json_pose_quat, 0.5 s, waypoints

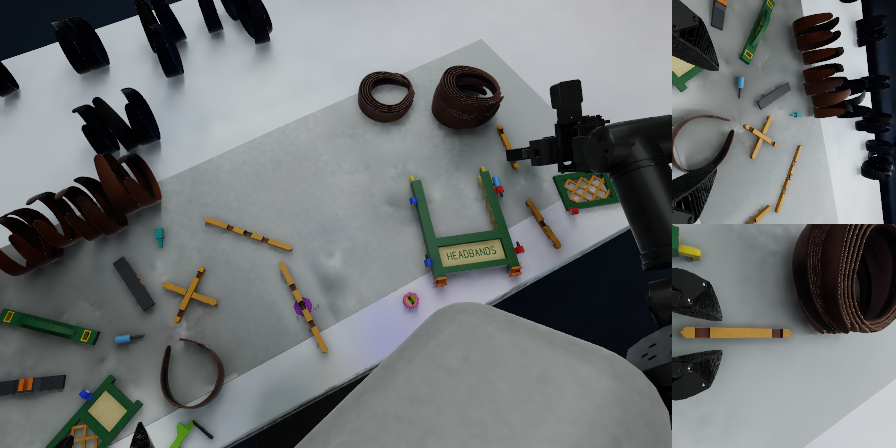R 445 -610 30, 48 -14 -87, -27 -96 0, 30. L 267 336 225, 78 -23 -59, -28 -96 0, 92. Camera 165 21 872, 34 -17 -93, -44 -90 0
{"right": {"position": [0.445, -0.610, 0.030], "rotation": [0.036, 0.957, -0.130, 0.256], "gripper": 0.030}, "left": {"position": [0.267, 0.336, 0.225], "rotation": [0.065, 0.882, -0.124, 0.450], "gripper": 0.092}}

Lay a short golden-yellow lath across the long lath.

{"right": {"position": [0.452, -0.609, 0.016], "rotation": [0.034, 0.957, -0.129, 0.257]}}
